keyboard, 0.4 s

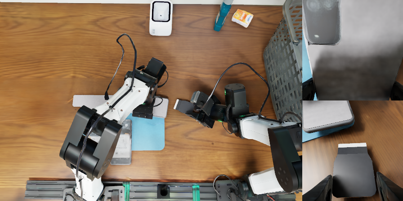R 144 887 255, -73 61 32, 38 -3 92, 46. L -20 881 269, 3 100 5, 16 -5 99, 76. Camera 919, 0 95 31, 100 0 0

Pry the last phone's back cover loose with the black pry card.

R> a6 f2 w2 q2 x13 L> a2 f20 s4 k2 e1 j2 x13
